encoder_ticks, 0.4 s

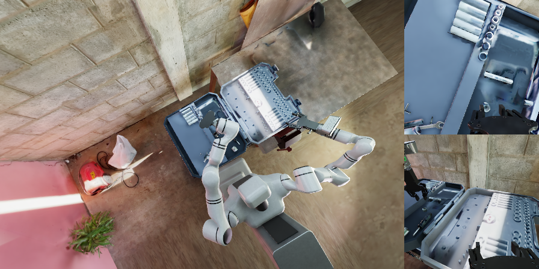R joints -26 79 -22 -102 -70 -102 143, 238 -415 168, 74 32 -59, 38 -92 -2, 62. L joints -114 -98 126 26 91 96 -249, 398 -41 90, 8 -6 -100, 36 -93 8, 34. Camera 320 122 1086, 11 -6 -99, -51 -86 0
1750,2950,1803,886,1247,889,3673,62,747,932,3487,2339,3079,3141,-789,34

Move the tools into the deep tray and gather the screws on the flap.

1750,2950,1803,886,1247,889,3673,62,790,985,3477,2459,3051,3155,-794,34
